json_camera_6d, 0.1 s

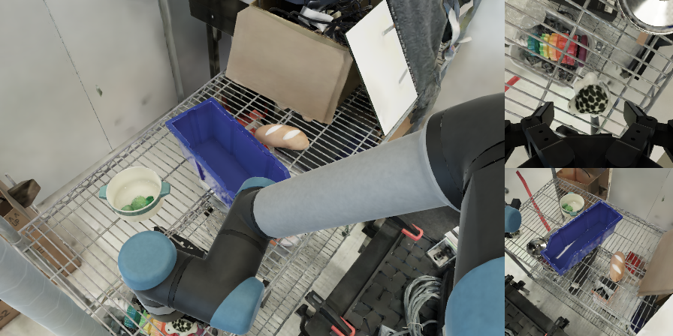R -139 286 757, 0 58 81, 98 16 -12, 82. Camera 825, 0 -59 -81
{"arm": {"position": [-0.139, 0.286, 0.757], "rotation": [0.194, -0.797, 0.572, 0.981, 0.156, -0.115], "gripper": 0.082}}

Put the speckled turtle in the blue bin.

{"arm": {"position": [-0.137, 0.283, 0.757], "rotation": [0.432, -0.733, 0.525, 0.902, 0.349, -0.255], "gripper": 0.082}}
